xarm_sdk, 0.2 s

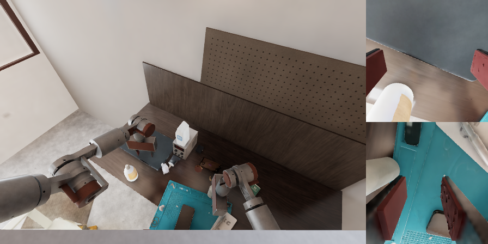R 312 -160 82, 1 4 -100, -100 7 -1, 31. L 574 209 84, 1 0 -100, -12 -99 0, 78. Base. Camera 62 -1 981, 64 -1 -76, 0 -100 1
right.set_servo_cartesian([311.7, -160.1, 81.8, -179.7, 2.4, -94.2])
right.set_gripper_position(314)
left.set_servo_cartesian([574.3, 209.4, 84.3, 179.9, -0.7, -6.7])
left.set_gripper_position(790)
base.move(0.0, 0.0, 0.0)

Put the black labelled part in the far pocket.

right.set_servo_cartesian([311.3, -204.7, 83.1, -180.3, 0.4, -102.4])
right.set_gripper_position(317)
left.set_gripper_position(785)
